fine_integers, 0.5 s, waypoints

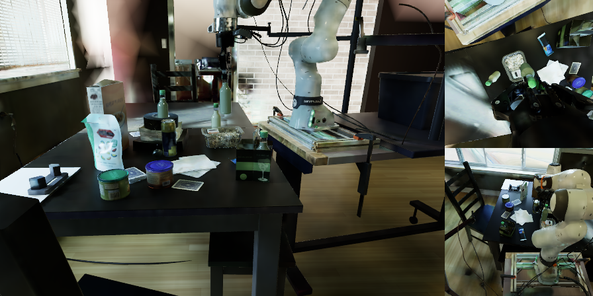R 370 -15 312, -1 1 -100, 41 91 0, 26. Camera 649 1162 402, -21 -93 -32, -98 22 0
36976,-1548,31201,-6486,-30596,-104,2624

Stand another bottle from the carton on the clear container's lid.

37285,-5854,25973,-6060,-30815,-45,79
